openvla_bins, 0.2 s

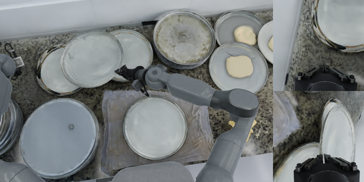R -107 -101 1227, -63 -14 76, -58 -57 -58, 8. L -611 -129 1230, -19 -12 97, 35 92 18, 0. Camera 1284, 0 -33 -95

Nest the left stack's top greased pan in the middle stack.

151 122 130 127 129 133 0 128 128 128 128 128 128 0
